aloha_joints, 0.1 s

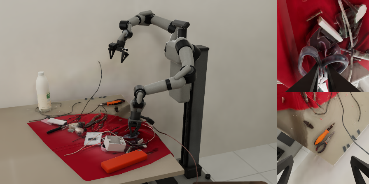R joints -106 53 -82 -104 106 68 11, 401 -151 360, 31 3 -95, 60 -78 17, 89. L joints -35 55 -39 -90 -114 -66 -15, 460 352 47, 22 15 -96, 23 95 20, 13. Camera 919 1698 820, -32 -88 -34, -94 34 0
[-0.617, 0.966, -0.683, -1.576, -1.994, -1.146, -0.262, 0.14, -1.844, 0.926, -1.424, -1.814, 1.850, 1.190, 0.188, 0.99]

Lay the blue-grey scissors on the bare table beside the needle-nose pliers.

[-0.601, 1.162, -0.716, -1.758, -1.852, -1.091, -0.299, 0.00, -1.844, 0.926, -1.424, -1.814, 1.850, 1.190, 0.188, 0.99]
